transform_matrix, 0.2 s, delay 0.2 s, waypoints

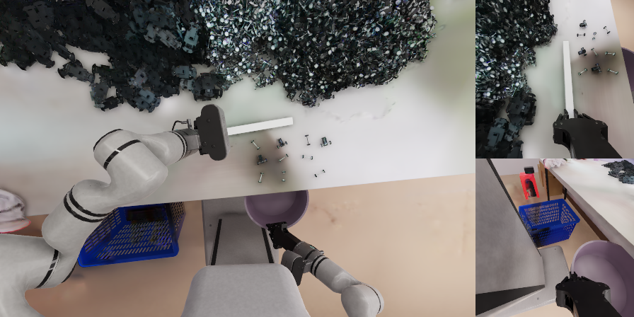R 10 -95 -60, 10 50 -86, 98 -19 0, 2. L 324 80 23, 4 -23 -97, -99 -15 0, 19. Camera 363 7 628, -17 0 -99, -2 -100 1
right matrix: 0.167 0.981 0.096 0.010 0.842 -0.193 0.503 -0.095 0.513 -0.004 -0.859 -0.060; gripper: 0.002
left matrix: 0.141 -0.989 0.035 0.324 -0.963 -0.146 -0.227 0.080 0.230 -0.002 -0.973 0.023; gripper: 0.019

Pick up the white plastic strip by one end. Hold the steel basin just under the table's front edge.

right matrix: 0.169 0.981 0.099 0.012 0.841 -0.196 0.504 -0.089 0.513 -0.001 -0.858 -0.060; gripper: 0.000
left matrix: 0.141 -0.989 0.036 0.324 -0.963 -0.146 -0.226 0.079 0.229 -0.003 -0.974 0.022; gripper: 0.000
